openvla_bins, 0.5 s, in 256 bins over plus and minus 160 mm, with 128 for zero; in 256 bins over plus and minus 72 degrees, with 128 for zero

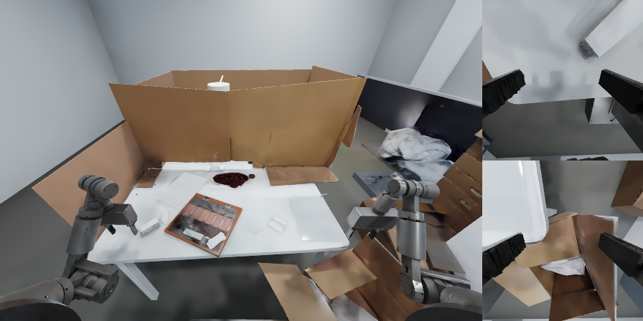R 540 339 743, -1 82 57, 100 2 -1, 96. L -532 323 746, 0 82 57, 100 2 -3, 96. Base. Camera 767, 0 -82 -58

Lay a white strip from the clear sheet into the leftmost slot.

128 128 128 128 128 128 254 128 128 128 128 128 128 255 148 128 128
